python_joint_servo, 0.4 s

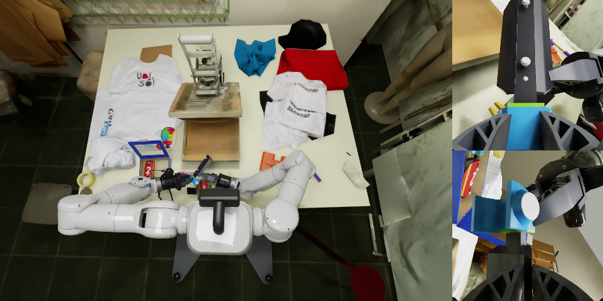R joints -23 -61 -51 -107 -41 42 -44, 240 113 193, 27 96 6, -35 4 94, 6. L joints 93 11 -32 -121 -84 -15 -35, 219 174 178, 30 -85 -43, -63 -52 58, 30. Camera -15 -31 1343, 32 2 -95, 2 -100 -1
right.servo_j([-0.399, -1.058, -0.888, -1.872, -0.718, 0.724, -0.775])
right.gripper.move(0.006)
left.servo_j([1.619, 0.192, -0.553, -2.113, -1.468, -0.262, -0.608])
left.gripper.move(0.030)

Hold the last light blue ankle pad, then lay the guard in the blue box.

right.gripper.move(0.026)
left.servo_j([1.620, 0.189, -0.553, -2.112, -1.469, -0.267, -0.612])
left.gripper.move(0.000)
